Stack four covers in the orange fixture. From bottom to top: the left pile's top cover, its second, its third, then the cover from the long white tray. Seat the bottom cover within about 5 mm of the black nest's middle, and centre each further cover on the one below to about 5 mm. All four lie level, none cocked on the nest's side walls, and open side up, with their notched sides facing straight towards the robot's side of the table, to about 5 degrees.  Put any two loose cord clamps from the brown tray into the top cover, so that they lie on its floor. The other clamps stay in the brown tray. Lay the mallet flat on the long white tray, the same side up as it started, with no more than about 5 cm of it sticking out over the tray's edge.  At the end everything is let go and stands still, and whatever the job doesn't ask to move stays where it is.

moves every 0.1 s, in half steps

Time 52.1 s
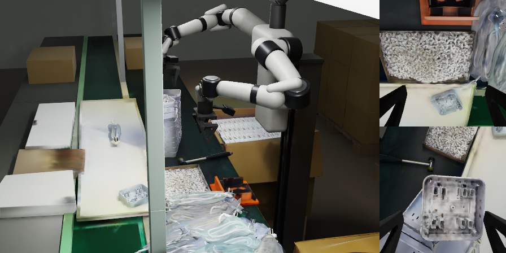C522 R475660738515588456415488449089e543594806 L514680647500600499519499402089e584621601

R524514500507506485500e497486493
R522512502506504487500e499488494
R520510502504504489500e499490496
R514506502504502491500e499494496
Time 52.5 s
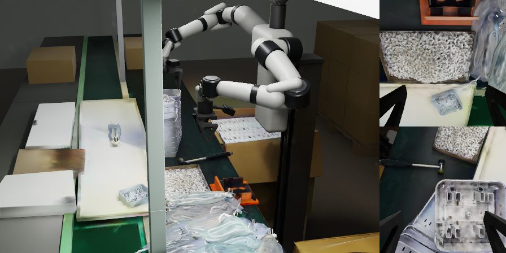C522 R479663738520588458413497451089e543593805 L514680647500600499519499402089e584621601

R508500499503502494500e498496498
R502496498e500498500
R504496499
R504496499
